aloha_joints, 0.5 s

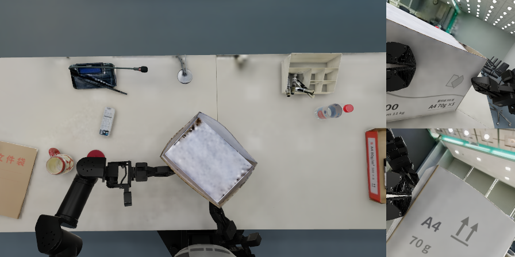R joints 24 -33 70 -94 -65 -66 19, 193 -36 144, 89 45 8, 31 -46 -83, 0. L joints -35 55 -63 -68 -34 -72 8, 323 117 154, 0 -98 -21, -47 19 -86, 0. Camera 474 30 1172, 3 1 -100, 0 -100 -1
[-0.619, 0.967, -1.104, -1.188, -0.596, -1.257, 0.144, 0.00, 0.413, -0.582, 1.221, -1.637, -1.127, -1.154, 0.326, 0.00]

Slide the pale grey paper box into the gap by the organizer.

[-0.633, 0.958, -1.102, -1.174, -0.572, -1.249, 0.141, 0.00, 0.398, -0.613, 1.207, -1.661, -1.156, -1.148, 0.329, 0.00]
